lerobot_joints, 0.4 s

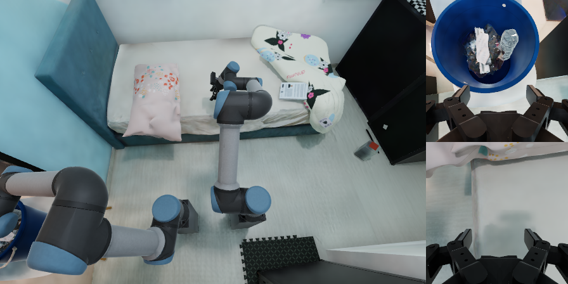R joints -188 -39 72 -122 -61 -92, 785 -54 156, 5 48 -87, 99 -12 0, 77. L joints -101 -74 95 -134 -90 -3, -5 885 395, 7 38 -92, 99 -14 2, 82. Camera -149 -3 1231, 46 -3 -89, -8 -100 -1
{"right_j1.pos": -187.8, "right_j2.pos": -38.6, "right_j3.pos": 71.8, "right_j4.pos": -122.2, "right_j5.pos": -61.1, "right_j6.pos": -91.5, "right_grip.pos": 90, "left_j1.pos": -101.1, "left_j2.pos": -73.5, "left_j3.pos": 95.2, "left_j4.pos": -134.2, "left_j5.pos": -89.6, "left_j6.pos": -3.3, "left_grip.pos": 96}

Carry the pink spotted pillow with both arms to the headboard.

{"right_j1.pos": -187.8, "right_j2.pos": -38.6, "right_j3.pos": 71.8, "right_j4.pos": -122.2, "right_j5.pos": -61.1, "right_j6.pos": -91.5, "right_grip.pos": 90, "left_j1.pos": -104.2, "left_j2.pos": -85.8, "left_j3.pos": 103.2, "left_j4.pos": -133.9, "left_j5.pos": -96.9, "left_j6.pos": -12.9, "left_grip.pos": 100}
